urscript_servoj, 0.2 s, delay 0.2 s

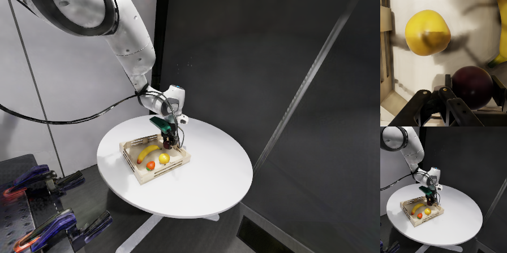R joints -6 53 6 -89 -7 141 12, 687 -3 65, -2 1 -100, 14 99 1, 52. Camera 194 -429 532, 77 47 -44, 59 -78 20
servoj([-0.1081, 0.9309, 0.1122, -1.5561, -0.1193, 2.4675, 0.2067])
rq_move(103)

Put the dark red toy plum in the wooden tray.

servoj([-0.0984, 1.0171, 0.0978, -1.4920, -0.1325, 2.5100, 0.2104])
rq_move(219)
